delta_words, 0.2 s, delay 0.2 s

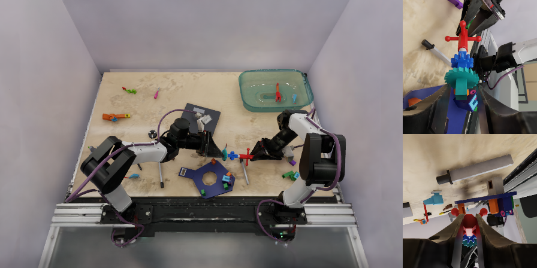R 218 867 369, -48 83 -27, 11 -25 -96, 18. L 75 823 367, 96 26 4, 25 -84 -48, 36. Camera 954, 0 87 48, 100 0 0

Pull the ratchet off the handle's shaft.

R close 18 L left 1 down 2 away 2 ccw 1 close 1
